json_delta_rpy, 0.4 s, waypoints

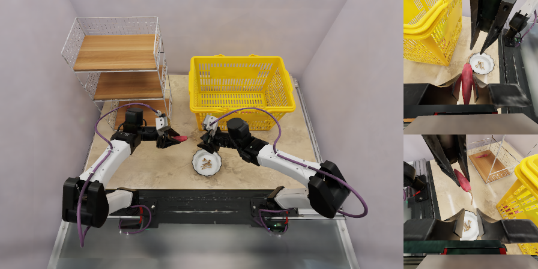R 236 14 175, 32 88 -36, 94 -34 -1, 34. L 249 113 176, 17 -94 -29, -98 -19 2, 28. Camera -162 17 957, 48 -1 -88, 0 -100 1

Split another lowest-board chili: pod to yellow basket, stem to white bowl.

{"right": {"position": {"x": 11.0, "y": 16.2, "z": 3.5}, "rotation": {"roll": -2.0, "pitch": 0.6, "yaw": 4.6}, "grip": 0.41}, "left": {"grip": 0.31}}
